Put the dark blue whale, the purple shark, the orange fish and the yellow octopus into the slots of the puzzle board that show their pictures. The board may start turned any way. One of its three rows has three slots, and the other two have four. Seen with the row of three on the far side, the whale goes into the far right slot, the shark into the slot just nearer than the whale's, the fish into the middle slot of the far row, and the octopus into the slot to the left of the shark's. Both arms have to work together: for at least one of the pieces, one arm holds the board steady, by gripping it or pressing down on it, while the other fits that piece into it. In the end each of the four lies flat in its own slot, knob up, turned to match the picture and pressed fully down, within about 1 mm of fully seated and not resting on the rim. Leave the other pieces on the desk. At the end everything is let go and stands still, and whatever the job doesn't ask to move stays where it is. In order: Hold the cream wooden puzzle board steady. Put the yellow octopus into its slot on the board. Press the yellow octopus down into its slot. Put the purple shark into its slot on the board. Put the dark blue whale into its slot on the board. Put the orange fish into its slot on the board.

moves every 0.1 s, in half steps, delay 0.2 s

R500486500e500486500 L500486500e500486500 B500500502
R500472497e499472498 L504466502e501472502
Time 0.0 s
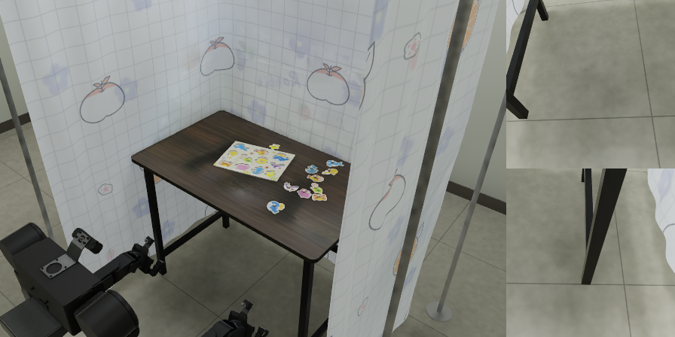C534 R504869537561554558574488434099e433845444 L400870623546554570578513439100e321845536

R500458497e499458498 L504452502e501458502
R500448497e499448498 L503444500e501448502
R502438499e500438500 L500438500e500440500
R500430500e500432500 L500430500e500432500
R502424499e500424500 L501424502e500424500
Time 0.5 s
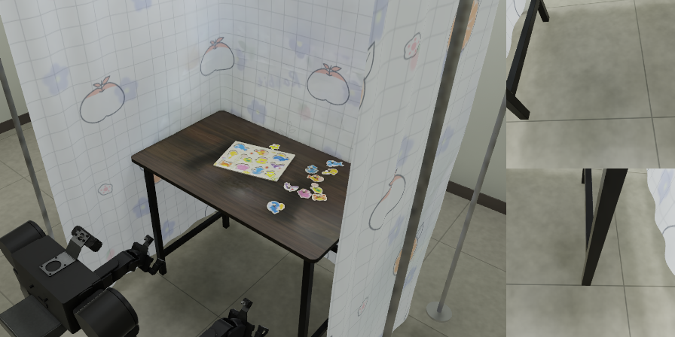C534 R504866538560554558574488434099e433843444 L400868623546554570578513439100e321843536

R501416502e499416498 L503414503e500416500
R501414502e499408498 L501414502e500408500
R501414502e497400500 L503412503e502400499
R504412499e497392500 L503414503e503392497
R507412499e497384500 L503412503e505386496
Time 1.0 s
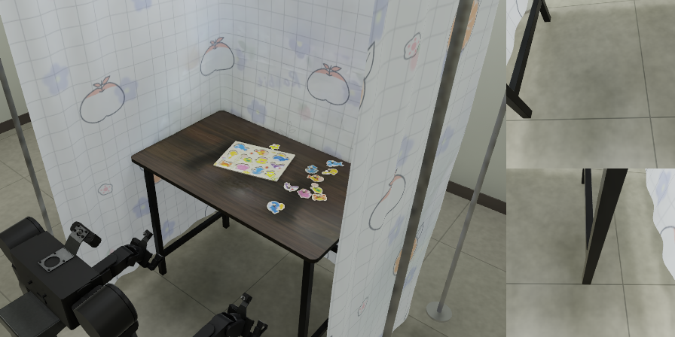C534 R503860538560556558574488434099e433839444 L399861623545556570578513439100e321839537

R506410500e496378501 L503412503e503378495
R506410500e493370504 L504410505e505370493
R505420503e490376506 L505424503e508376491
R508434503e490384506 L507436505e509384489
R507432502e488376505 L505434503e511376488
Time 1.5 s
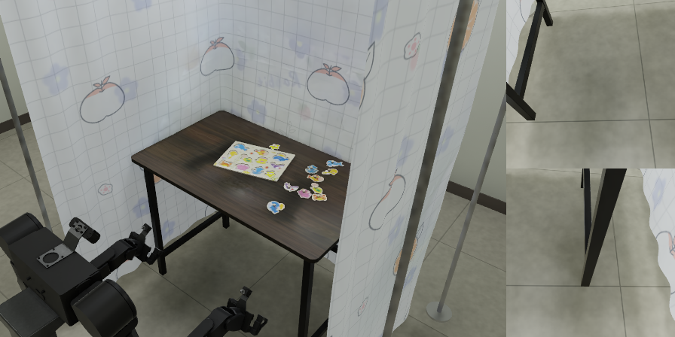C534 R503852537560556557574488434099e434835444 L399853623545556570578513439100e320835538

R506440500e490382506 L504442502e511382488
R507432502e488374505 L504434502e510374487
R506438500e488380508 L503440503e511380488
R507428502e490372506 L504432502e511372488
R508434501e490378506 L503438503e511378488
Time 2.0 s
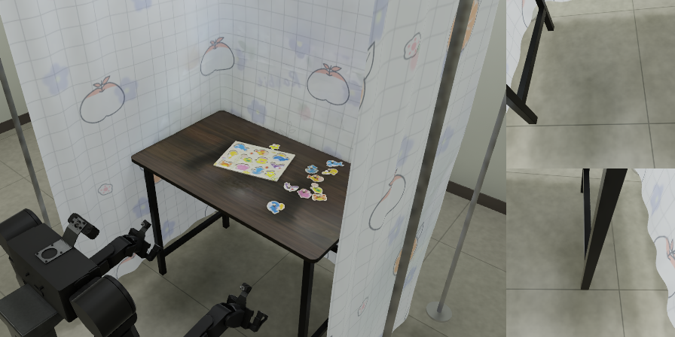C534 R503848537560555558574488434099e434831444 L399849623545555570578513439100e320831538

R507440502e488384505 L505442503e511384488
R507432502e487376506 L503436503e511376488
R506440500e487382506 L503442503e511382488
R506432500e487374506 L503434503e511374488
R507438502e488380508 L503440503e511380488
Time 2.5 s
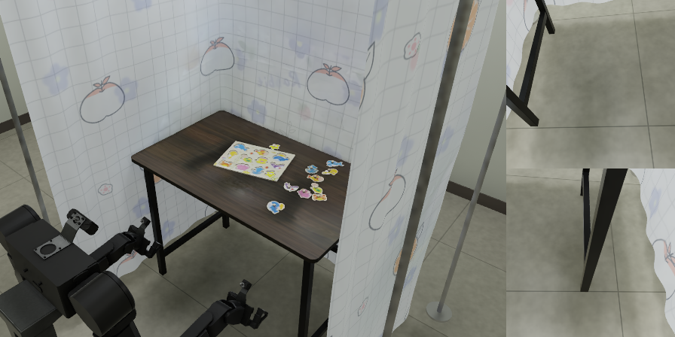C534 R503844537560555558574488434099e434828444 L399845623545555570578513439100e320828538

R507428502e487372506 L503432503e511372488
R507436502e487378506 L503438503e511378488
R507440502e487384506 L504444505e510384487
R507434502e487376506 L504436505e511376488
R507440499e487382506 L503442503e511382488
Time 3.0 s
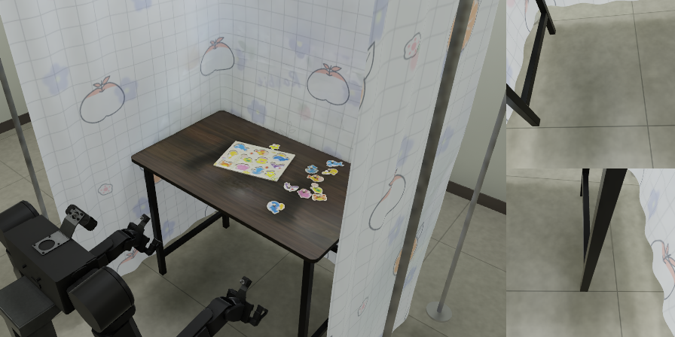C534 R503840537560555558574488434099e434824444 L399841623545555570578513439100e320824538

R507432502e488374508 L503432503e511374488
R507438499e488380508 L503440503e511380488
R508430501e487372506 L503432503e510372487
R508436501e487378506 L503438503e510378487
R508440501e487384506 L504444505e510384487
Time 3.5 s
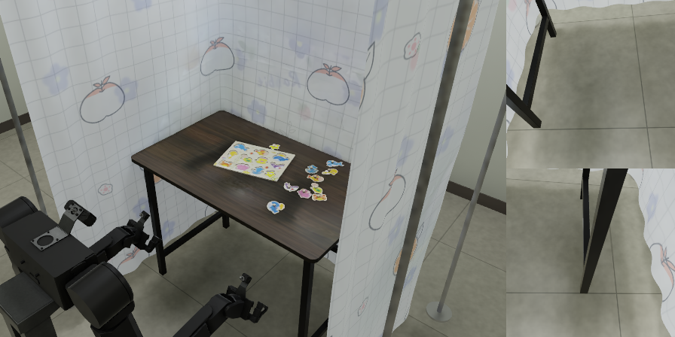C534 R503837537560555558574488434099e434820444 L399837623545555570578513439100e320820538

R508432501e487376506 L504436505e511376488
R506440500e488382508 L503442503e511382488
R507432502e487374506 L503432503e510374487
R507438502e488380508 L503440503e511380488
R507430502e487372506 L503434503e510372487
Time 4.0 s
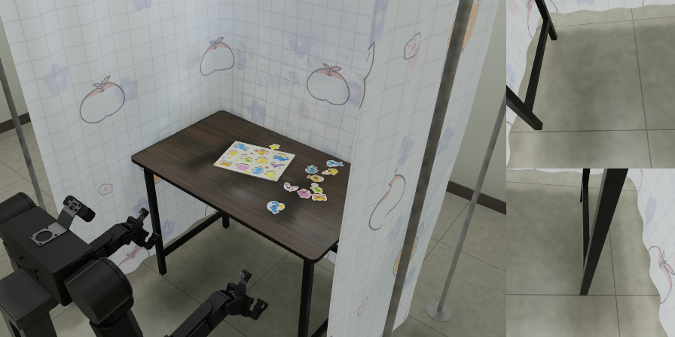C534 R503833537560555558574488434099e434816444 L399833623545555570578513439100e320816538

R507436502e487378506 L503440503e510378487
R507440502e487384506 L503444503e510384487
R507432502e487376506 L503436503e511376488
R507440499e488382508 L503442503e511382488
R507432502e487374506 L503436503e510374487
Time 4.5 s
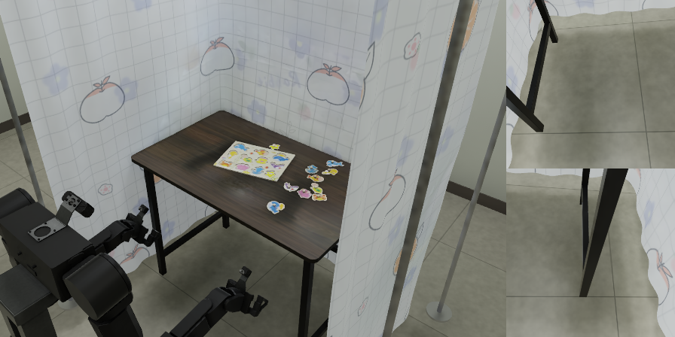C534 R503829537560555558574488434099e434813444 L399830623546555570578513439100e320813538

R507438499e487380506 L503442503e510380487
R507430502e487372506 L503434503e510372487
R508436501e488378508 L503440503e510378487
R507440502e487384506 L503446503e510384487
R507432502e487376506 L503436503e510376487
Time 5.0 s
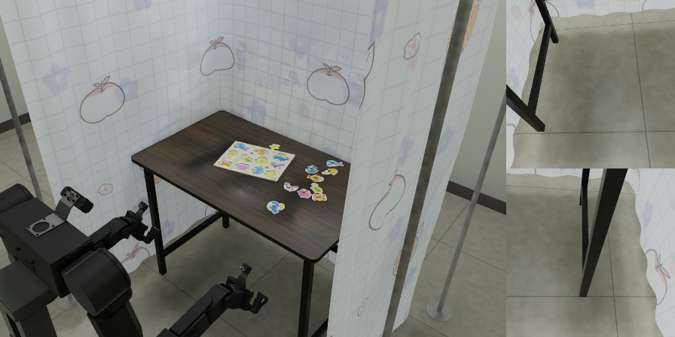C534 R503825537560555558574488434099e434809444 L399826623545555570578513439100e320809538

R507440499e487382506 L503442503e511382488
R507432502e487374506 L503434503e510374487
R507438499e487380506 L503440503e510380487
R507430502e487372506 L503434503e510372487
R508436501e488378508 L503440503e511378488
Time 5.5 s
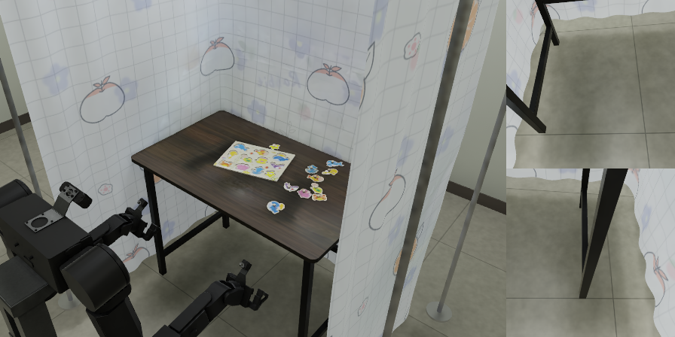C534 R503821537560555558574488434099e434805444 L399822623545555570578513439100e320805538

R507440502e487384506 L504444505e511384488
R508434501e487376506 L503436503e510376487
R507440499e488382508 L503442503e510382487
R508432501e488374508 L503434503e510374487
R507438499e488380508 L503442503e510380487
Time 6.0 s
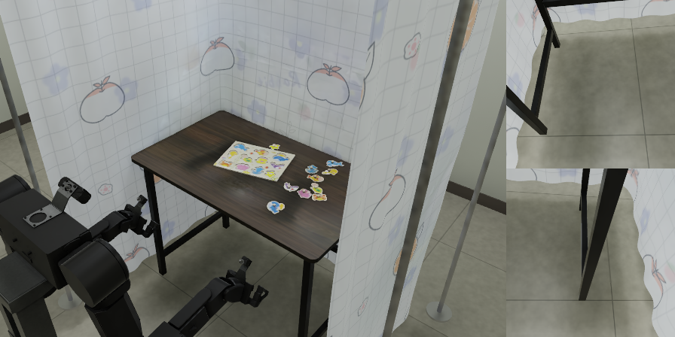C534 R503818537560555558574488434099e434801444 L399818623546555570578513439100e320801538

R508430501e487372506 L503432503e510372487
R508436501e488378508 L503440503e510378487
R508442501e487384506 L504444505e510384487
R508432501e488376508 L503436503e511376488
R506440500e488382508 L503442503e510382487
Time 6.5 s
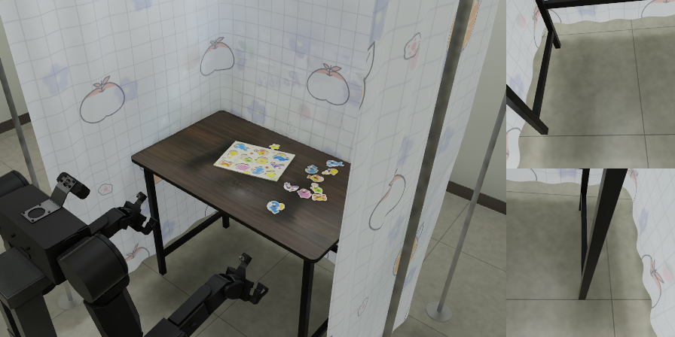C534 R503814537560555558574488434099e434798444 L399815623545555570578513439100e320798538

R507432502e487374506 L503434503e510374487
R507438499e487380506 L503442503e510380487
R507430502e487372506 L503434503e510372487
R508436501e488378508 L503440503e510378487
R507440502e487384506 L503446503e510384487
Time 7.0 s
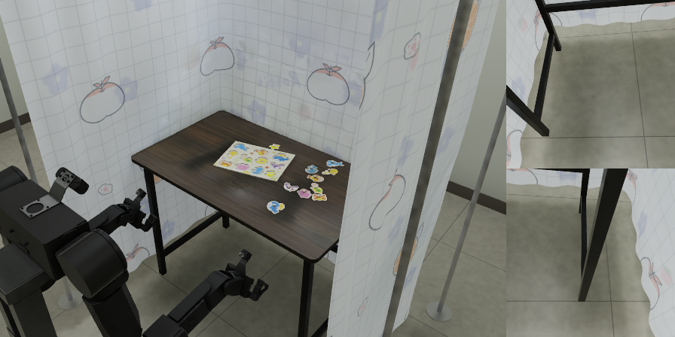C534 R503810537560555558574488434099e434794444 L399811623545555570578513439100e320794538

R508432501e488376508 L503438503e510376487
R507440499e488382508 L503442503e510382487
R508432501e488374508 L503434503e510374487
R508438501e488380508 L503442503e510380487
R508430501e487372506 L503434503e510372487
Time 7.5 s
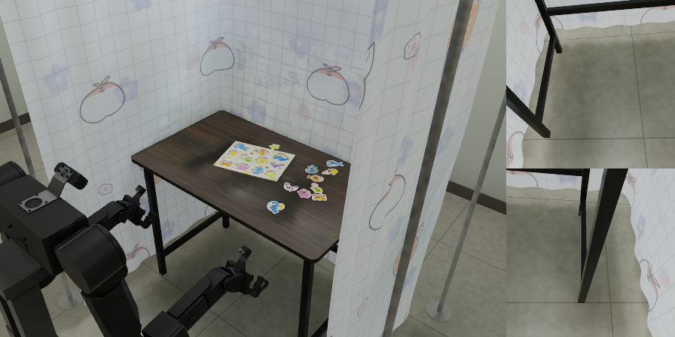C534 R503806537560555558574488434099e434790444 L399807623546555570578513439100e320790538

R508436501e488378508 L503440503e510378487
R508440501e487384506 L503446503e510384487
R508434501e487376506 L503436503e510376487
R506440500e488382508 L503442503e510382487
R507432502e488374508 L503434503e510374487
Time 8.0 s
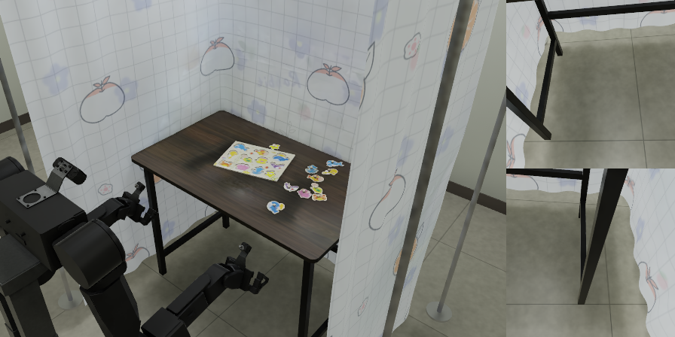C534 R503803537560555558574488434099e434786444 L399803623546555570578513439100e320786538

R506438500e487380506 L503442503e510380487
R507430502e487372506 L503434503e510372487
R507436502e487378506 L503440503e511378488
R507440502e487384506 L503444503e510384487
R507432502e488376508 L503438503e510376487
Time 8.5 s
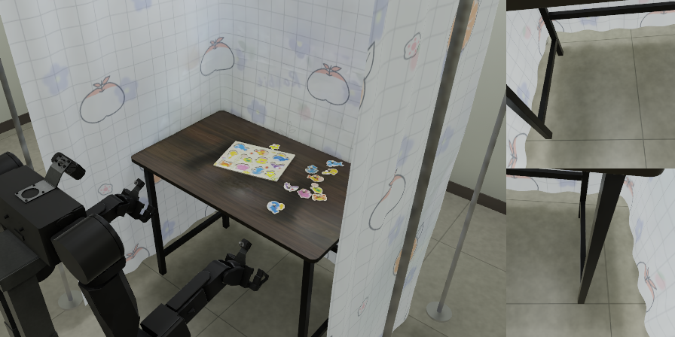C534 R503799537560556558574488434099e434783444 L399800623545555570578513439100e320783538

R507440499e488382508 L503444503e511382488
R507432502e487374506 L503436503e510374487
R508438501e488380508 L503442503e511380488
R507430502e487372506 L503432503e510372487
R508436501e487378506 L503440503e511378488
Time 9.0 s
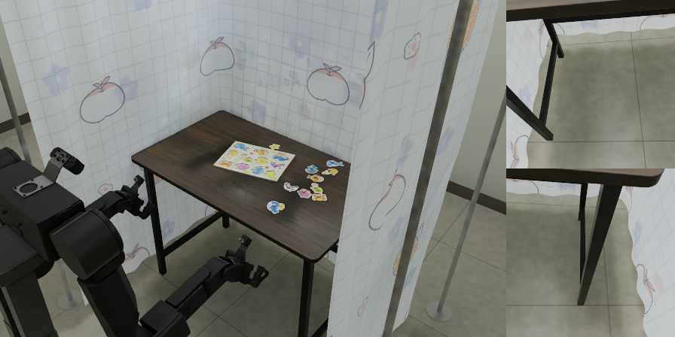C534 R503795537560555558574488434099e434779443 L399796623546555570578513439100e320779538

R507440502e487384506 L503444503e510384487
R508434501e487376506 L503438503e510376487
R507440499e487382506 L503444503e510382487
R508432501e487374506 L503436503e510374487
R507438499e487380506 L503442503e510380487
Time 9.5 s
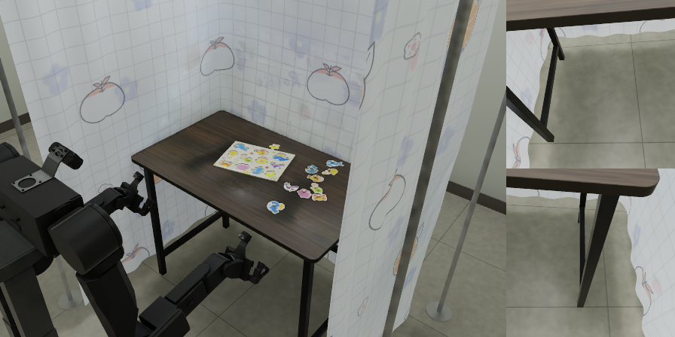C534 R503791537560555558574488434099e434775444 L399792623546555570578513439100e320775538

R508432501e487374506 L503434503e510374487
R508438501e488380508 L503442503e510380487
R508444501e488386508 L503448503e510386487
R508450501e487392506 L503454503e510392487
R506456500e488398508 L501458502e510398487
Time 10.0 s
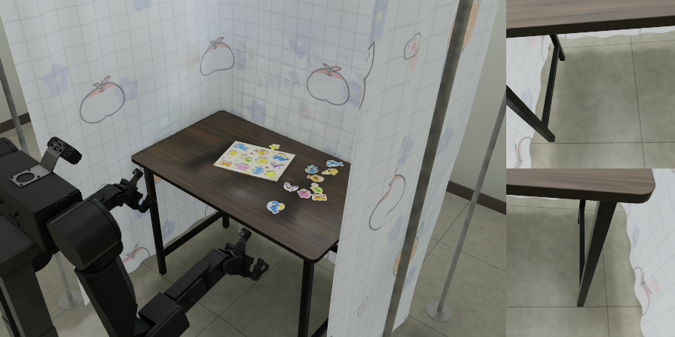C534 R503788537560555558574488434099e434771444 L399788623546555570578513439100e320771538

R504464499e488404508 L501466502e511404488
R503468500e490410506 L500468500e508410488
R503466500e490416506 L500468500e509416489
R500466500e490422506 L502466499e509422489
R500464500e490428506 L502468499e509428489
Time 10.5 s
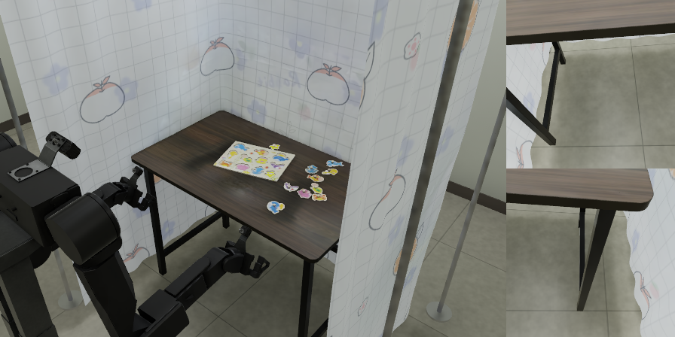C534 R504786538560554559575488435099e434768444 L400787624546554571578513439100e320768538

R498466501e490434506 L502468499e508434491
R498468501e490440506 L499468498e506440492
R497468500e491446505 L497466500e503444495
R499468498e494450502 L500466500e503450495
R499468498e497456500 L500466500e503456497
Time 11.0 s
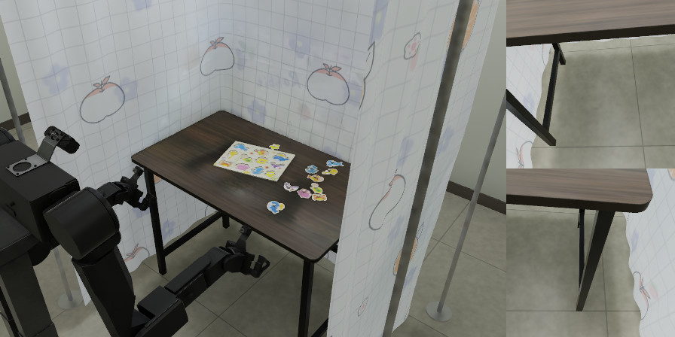C534 R504785538560554559575488435099e433764444 L400786624546554571578513439100e321764537

R499470498e497462500 L500468500e502460499
R498472501e497468500 L500470500e500466500
R499478498e497474500 L500476500e500472500
R497486500e497480500 L500482500e500478500
R497490500 L501488502
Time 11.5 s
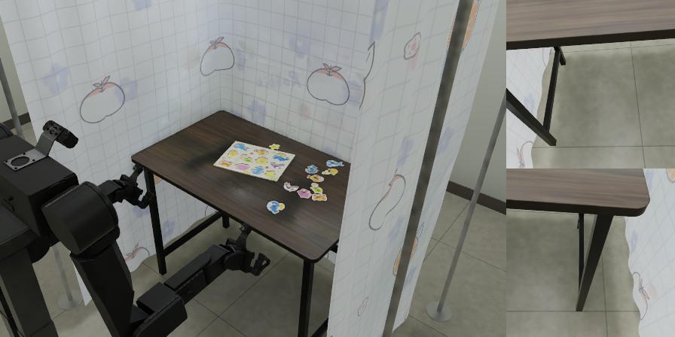C534 R504783538560554559575488435099e433761444 L400784623546554570578513439100e321761537

R498494501 L501492502
R498496501
hold
L501496502
L501496502
hold
B505500501
B510501501
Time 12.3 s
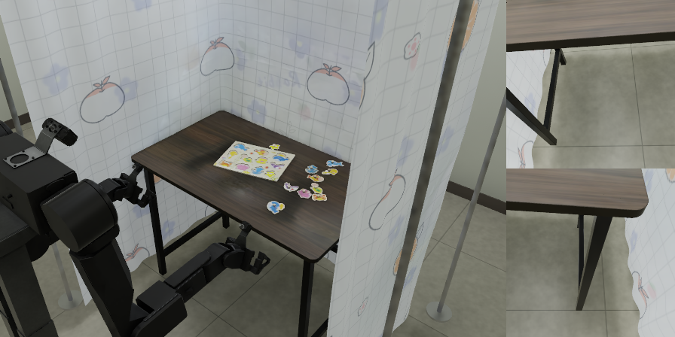C534 R504782538560555558575488435099e433759444 L400783623546554570578513439100e321759537

B515501502
B518502502
B520502503
B520503503
B520503503
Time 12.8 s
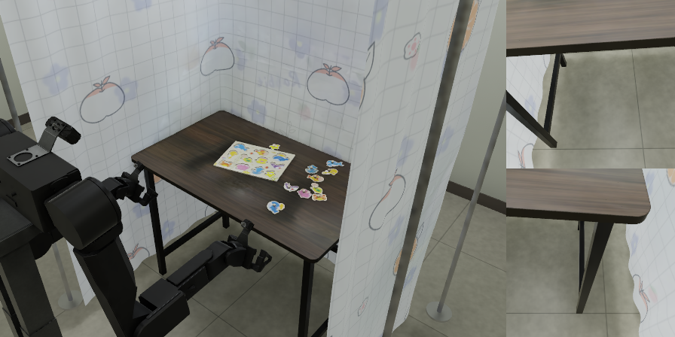C534 R506782540560554559575488435099e435759447 L401783626546554571578513439100e323759539

B520503503
B520503503
B521503502
B521503502
B521503503
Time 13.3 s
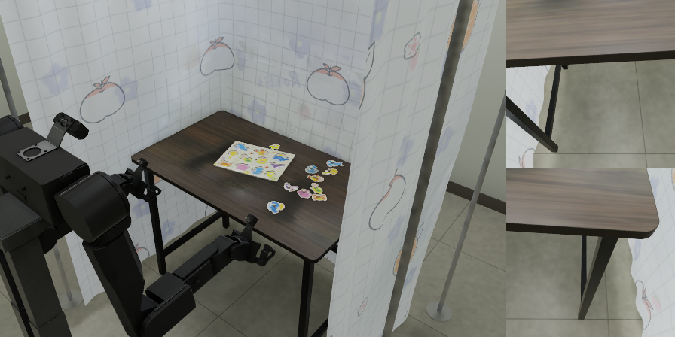C534 R508782547560554559575488435099e438759452 L404783631545554571579513440100e325759544

B521503503
B520503503
B520503503
B520503503
B520503502
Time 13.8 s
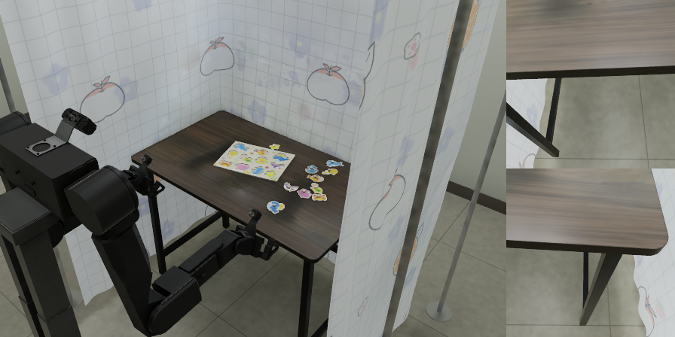C534 R511782553559554559576488436099e442759458 L406783637545554571579513440100e328759549

B520503502
B521503503
B521502503
B521502503
B520502503
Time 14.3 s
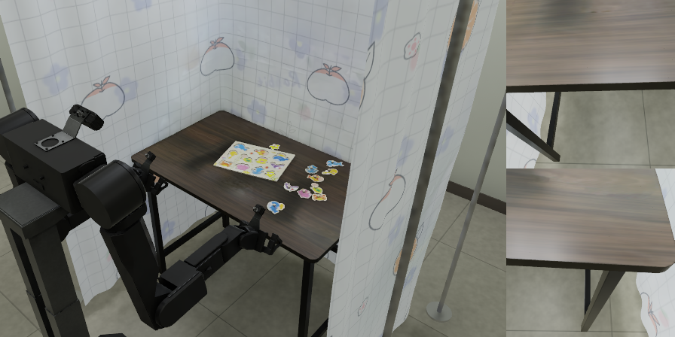C534 R514782559559554560576488436099e445759464 L408783642544554571579513441100e331759554

B520503502
B520503502
B520503503
B521503503
B521503503
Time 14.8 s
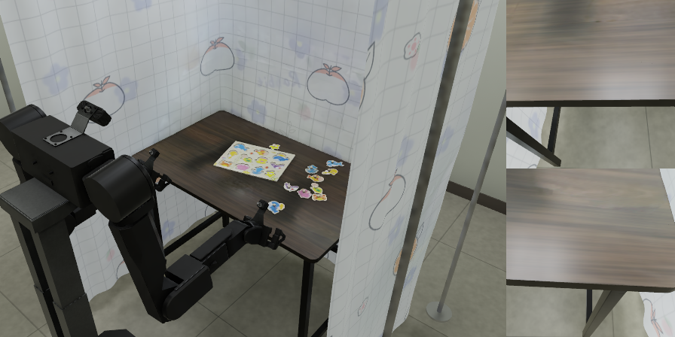C534 R517782565559554560576488437099e449759469 L411783648544554572580513441100e334759558

B521503503
B520503503
B520503503
B520503502
B520503502
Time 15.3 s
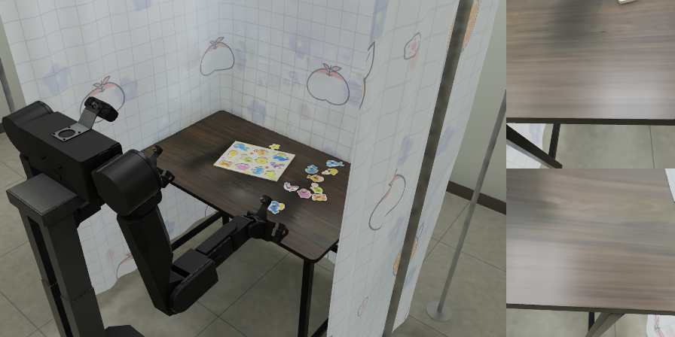C534 R520782571558554561577488437099e452759475 L413783653543554572580513442100e337759564

B520503502
B520503503
B520503503
B521503503
B521503503
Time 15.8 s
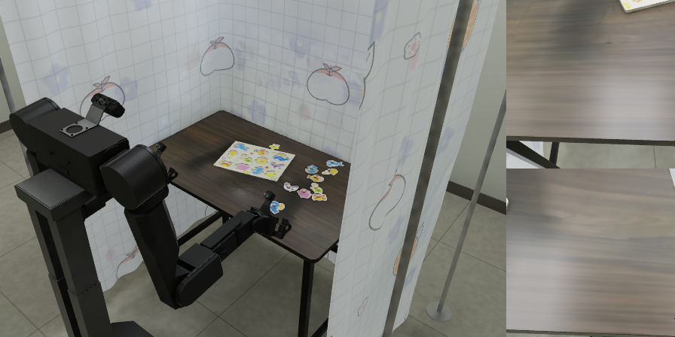C534 R523782577558554561577488438099e456759481 L415783659543554572581513442100e340759569

B521502503
B521502503
B520502502
B520503502
B520503503
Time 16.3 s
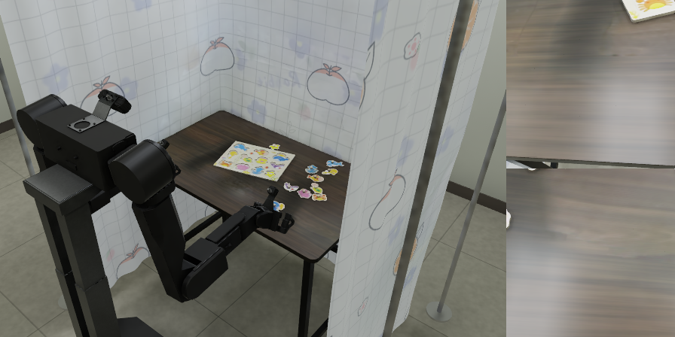C534 R525782583557554561578488438099e459759487 L417783664543554573581513443100e343759574

B520503503
B520503503
B521503503
B521503502
B521503502
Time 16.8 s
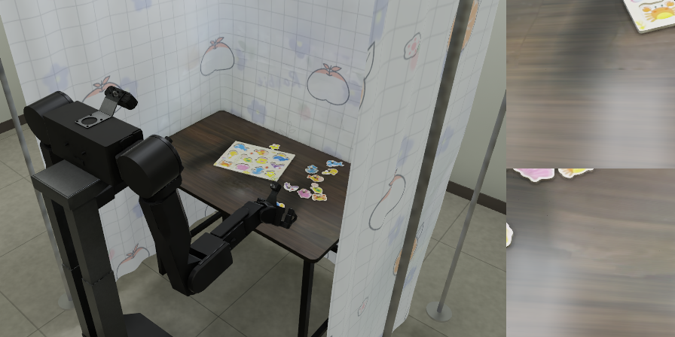C534 R528782590557554562578488439099e462759492 L420783669542554573581513443100e345759579

B521503503
B520503503
B520503503
B520503503
B520503503
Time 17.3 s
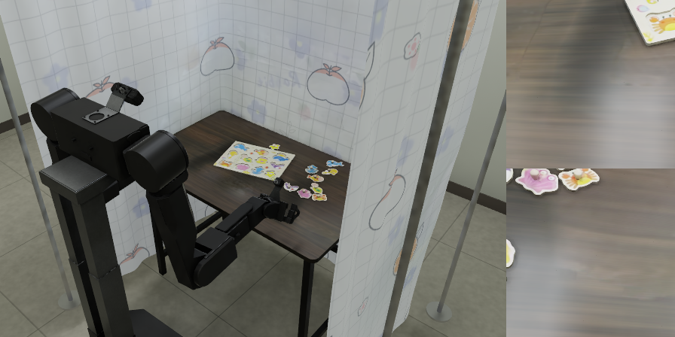C534 R531782596557554562578488439099e465759498 L422783675542554573582513444100e348759584

B520503503
B521503503
B521502502
B521502502
B521502502
